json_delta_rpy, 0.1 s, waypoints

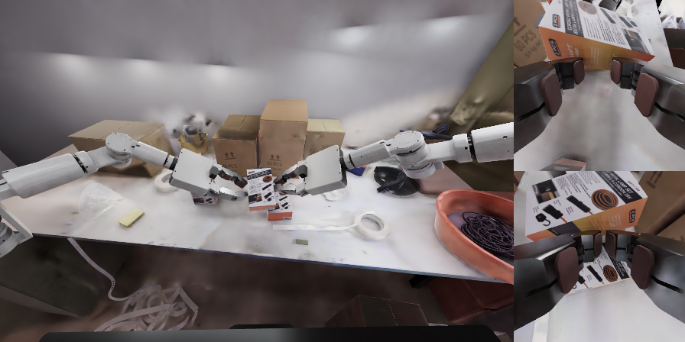R 596 -73 128, 33 70 -64, 94 -23 23, 23. L 577 61 127, 13 -79 -59, -99 -6 -14, 51. Base. Camera 56 2 638, 79 1 -62, -1 -100 -2

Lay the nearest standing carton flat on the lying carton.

{"right": {"position": {"x": 7.5, "y": -20.2, "z": -4.9}, "rotation": {"roll": 0.3, "pitch": 0.2, "yaw": 0.2}, "grip": 0.24}, "left": {"position": {"x": 7.0, "y": -20.1, "z": -5.6}, "rotation": {"roll": 0.1, "pitch": 6.2, "yaw": -0.1}, "grip": 0.49}, "base": {"forward": 0.1, "left": 0.0, "turn_left": 0.0}}
